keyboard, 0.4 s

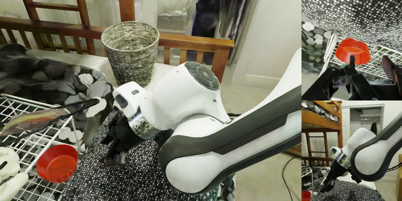R -120 507 334, -61 79 9, 5 15 -99, 49. Camera 798, 0 70 72, 100 0 0

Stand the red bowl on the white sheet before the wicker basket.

> a33 f17 s27 i2 q5 j1
